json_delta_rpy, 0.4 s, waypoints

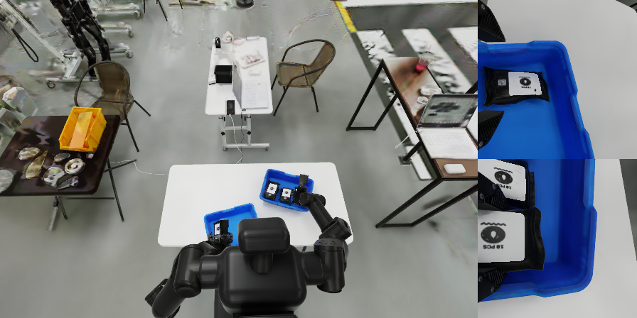R 538 -326 56, 42 -22 -88, -32 -94 8, 59. L 277 182 140, 53 21 -82, 7 -98 -20, 83. Camera -133 47 1540, 55 1 -84, -3 -100 -2

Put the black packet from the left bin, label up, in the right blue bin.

{"right": {"position": {"x": 3.6, "y": -0.5, "z": -25.3}, "rotation": {"roll": -0.4, "pitch": 0.0, "yaw": -0.1}, "grip": 0.74}, "left": {"position": {"x": -0.3, "y": 0.0, "z": 0.1}, "grip": 0.80}}
